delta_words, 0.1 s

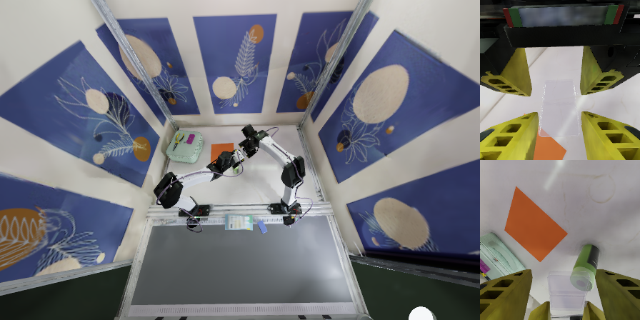R 15 769 520, -33 91 25, 59 41 -69, 61. L -13 765 487, 59 38 71, 58 42 -70, 38. Camera 942, -2 86 50, 100 2 0

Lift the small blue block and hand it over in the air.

R right 24 up 10 near 26 tipnear 2 ccw 5 tipright 1 open 1 L left 37 down 6 near 7 tipnear 1 ccw 2 close 38
